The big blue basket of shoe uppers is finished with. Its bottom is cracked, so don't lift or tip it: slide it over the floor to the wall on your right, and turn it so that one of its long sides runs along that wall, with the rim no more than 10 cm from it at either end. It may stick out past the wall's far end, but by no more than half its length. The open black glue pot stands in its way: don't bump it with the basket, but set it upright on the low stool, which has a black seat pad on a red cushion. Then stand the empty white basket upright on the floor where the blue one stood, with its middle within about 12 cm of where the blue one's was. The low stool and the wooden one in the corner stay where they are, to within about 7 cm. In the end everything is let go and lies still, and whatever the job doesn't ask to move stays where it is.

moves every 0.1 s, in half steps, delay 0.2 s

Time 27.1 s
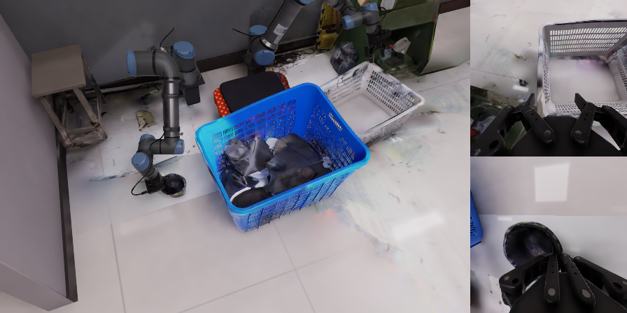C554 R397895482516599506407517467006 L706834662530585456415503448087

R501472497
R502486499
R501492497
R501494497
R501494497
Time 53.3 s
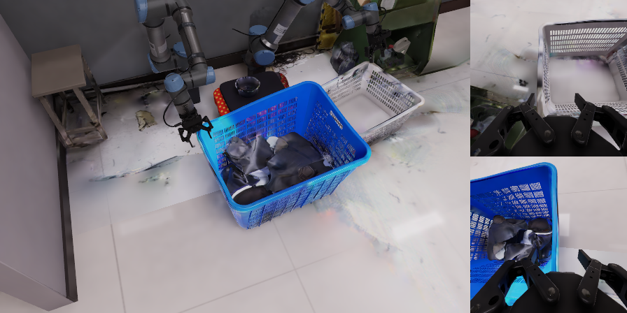C554 R457804488532588464409517461088 L706834662530585456415503448087

R512534489
R512532489
R513532486
R511526490
R511524490
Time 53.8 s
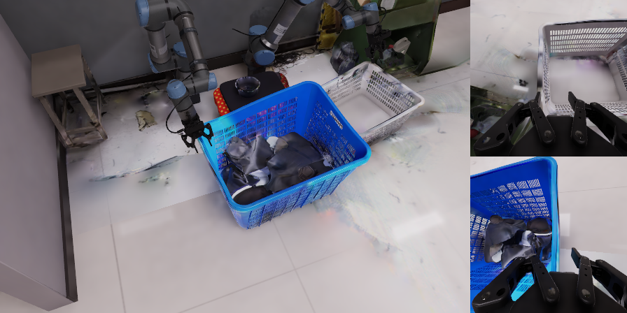C554 R459811486532588465410517461064 L706834662530585456415503448063

R511526490
R513532486
R513532486
R513530486
R514532488
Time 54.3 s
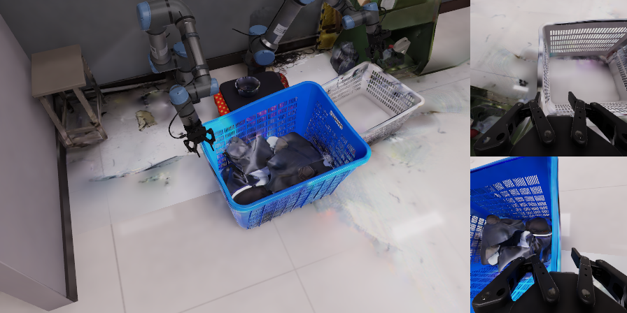C554 R461817483532588465410518461064 L706834662530585456415503448063

R511526490
R510520493
R506514495
R506508495500498500460
R504504498500498500460
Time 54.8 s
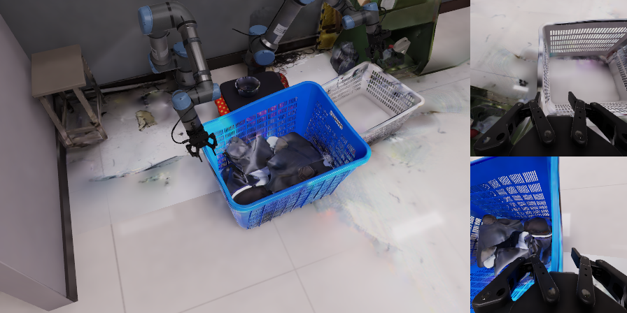C554 R463822481532588465410518461064 L706834662530585456415503448063

R504502498500500500460
R502504499500500500460
R502504499500500500470
R499500507500500500475
R502498504500500500475
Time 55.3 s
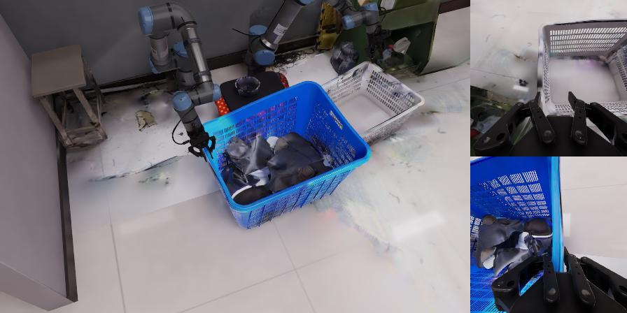C554 R463823481532588465410517461026 L706834662530585456415503448063

R502498504500500500475
R502498504
R502498504
R502498504
hold
R504494503
R506488503
R509484504
R511480503
R509480500
R508484498
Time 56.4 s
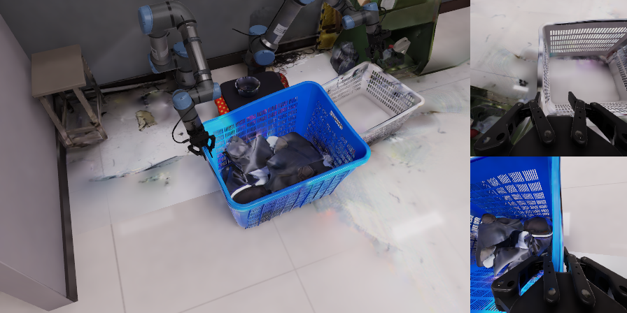C554 R463823482531588465409517462026 L706834662530585456415503448063

R504486495
R502486495
R498486492
R495488491
R490488489
R487490489
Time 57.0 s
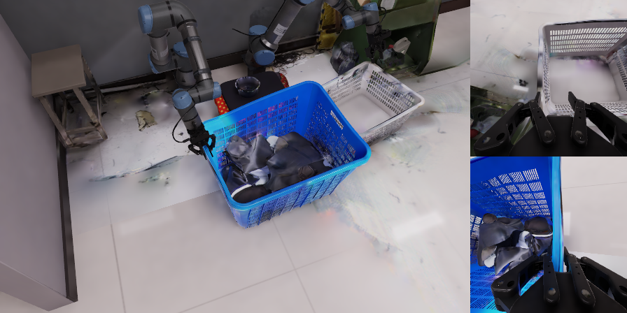C554 R463822483532589466409517461026 L706834662530585456415503448063

R486488487
R500500500500500500490
R500500500
R512506510
R524502512
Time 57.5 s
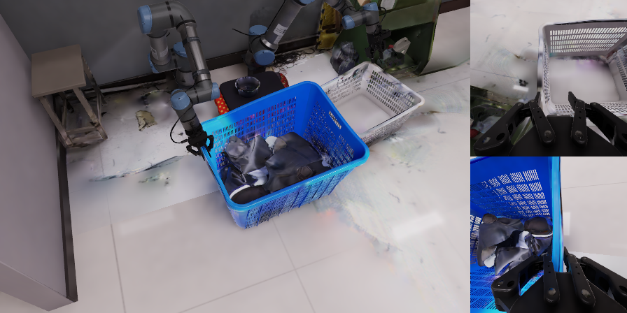C554 R461822482531589466409517461026 L706834662530585456415503448063

R524502512
R521502509
R522502507
R522500507
R520502508
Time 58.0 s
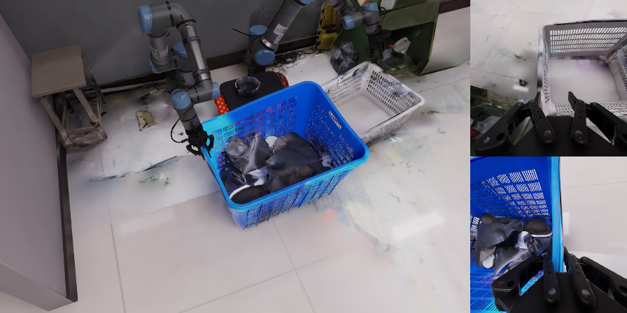C554 R461823482530589465409516462026 L706834662530585456415503448063

R519500506
R518500504
R516500505
R516500505
R516498505
R515494503
R515490503500498496490
R515488503
R515484503
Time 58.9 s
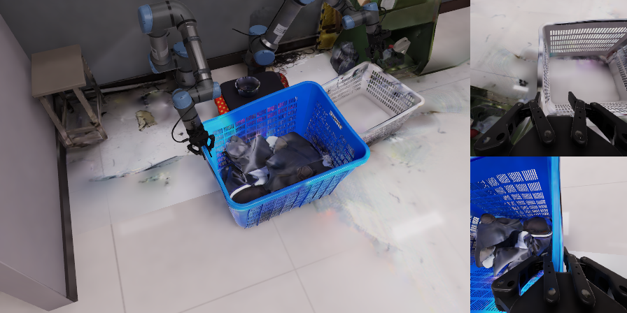C554 R462823483530589465409516462026 L706834662530585456415503448063

R510484502
R510484502
R509486500
R509488500
R508488498
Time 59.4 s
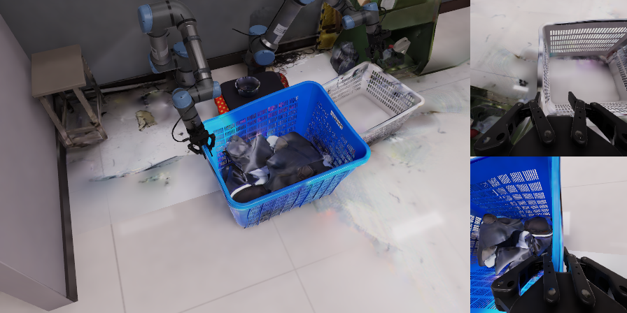C554 R463822483531589466409517462026 L706834662530585456415503448063

R508488498
R508488498
R508488498
R508488498
R508488498
R508488498
R508488498
R508488498
R508488498
R508486498
R508484498
R508480498
R508480498
R504480495
R502484495
R499484494
R496484493
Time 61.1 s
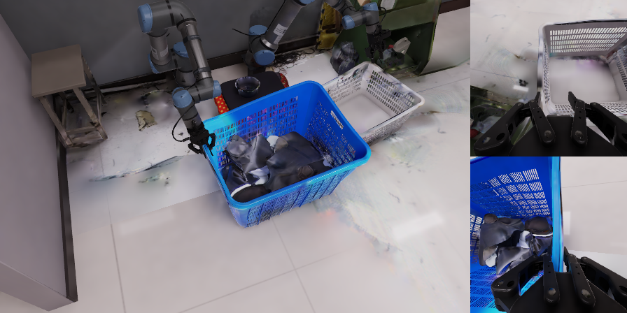C554 R463821484531589467409518462026 L706834662530585456415503448063

R493484490
R492484489
R500500500500500500490
R500500500
R508506507
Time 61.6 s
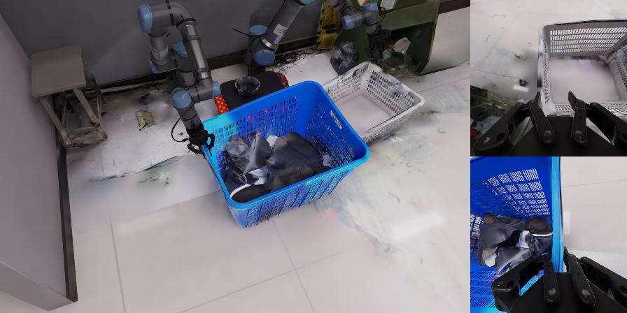C554 R462821483531589467409518462026 L706834662530585456415503448063

R521500509
R523498508
R522496507
R515496503
R515496503
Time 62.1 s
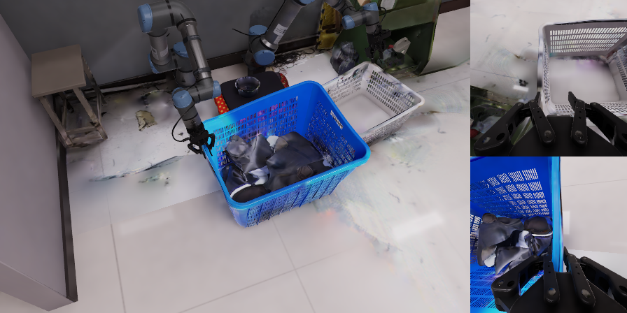C554 R462822484530589466409517463026 L706834662530585456415503448063

R514496504
R513496502
R513496502
R513492502
R513488502499500498490
R513484502
R512480501496500497490
R512480501
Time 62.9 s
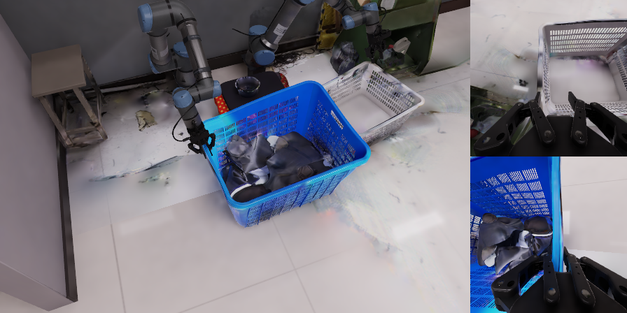C554 R463822485530589466409517463026 L706834662530585456415503448063

R511478499495500496490
R508482498
R506484499
R505486497
R505488497
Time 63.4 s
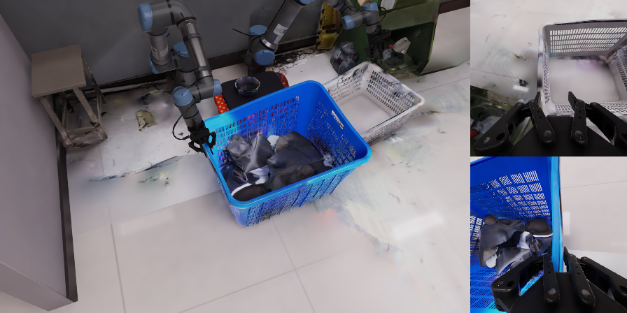C554 R464820485531589465409518463026 L706834662530585456415503448063

R505488497
R505488497
R505488497
R505488497
R505488497
R504492498
R502494499
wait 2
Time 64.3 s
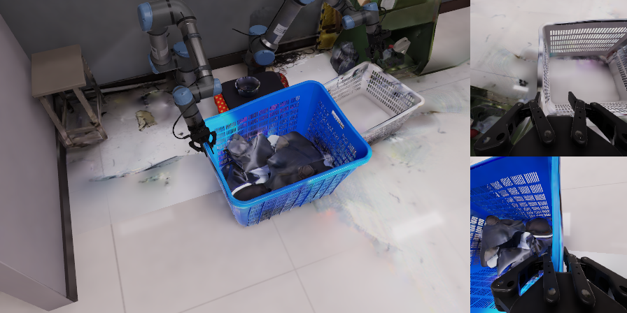C554 R465819485532588465409518463027 L706834662530585456415503448063

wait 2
R498502496
R497502495498500501490
R497504490499498503490
R495506487
R496510480499496503490
R495512473499496503490
R495510478
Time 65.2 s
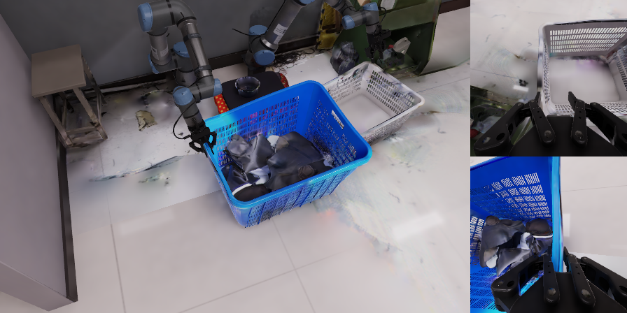C554 R465818483532588464409517461026 L706834662530585456415503448063

R497508477501496502490
R497510477
R498510467501494502490
R498510479
R497510477501496502490
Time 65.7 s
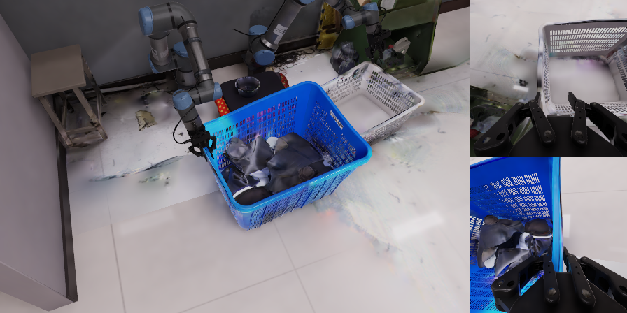C554 R465819477532588464411516458026 L706834662530585456415503448063

R499508476501496502490
R499508476
R500508478501496502490
R499508473501496502490
R499506476
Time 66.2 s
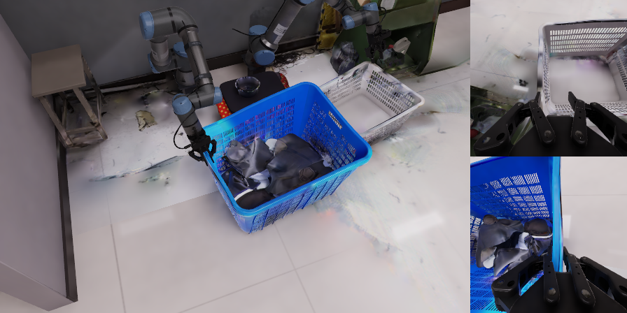C554 R465819472533588465412515455026 L706834662530585456415503448063

R499508476501496502490
R498508474
R498506474501496502490
R499506476503496501490
R500500500500500500490
